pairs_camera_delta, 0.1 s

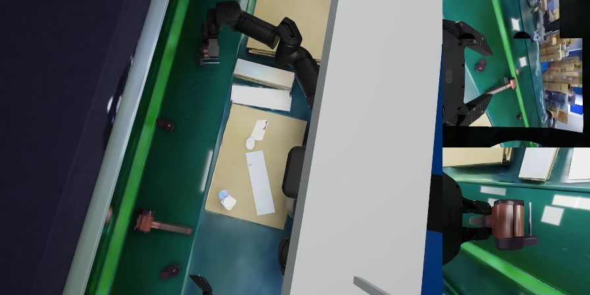R -58 -539 1355, -6 -12 99, -100 2 -6, 31. L -152 510 992, -66 -35 66, 56 -81 14, 108. Camera 1308, 0 -18 -98

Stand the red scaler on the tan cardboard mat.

R: position x=+0 y=-5 z=-17 rotation rx=+0.0 ry=-0.5 rz=+0.3 grip=-31
